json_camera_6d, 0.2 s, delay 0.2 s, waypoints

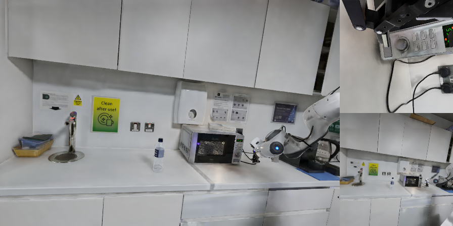R 596 291 1197, 8 31 95, 15 -94 29, 87. Camera 509, 11 -99 -11
{"arm": {"position": [0.596, 0.291, 1.197], "rotation": [-0.985, -0.118, 0.123, 0.149, -0.945, 0.292], "gripper": 0.087}}

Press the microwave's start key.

{"arm": {"position": [0.597, 0.293, 1.190], "rotation": [-0.985, -0.119, 0.123, 0.150, -0.947, 0.284], "gripper": 0.088}}
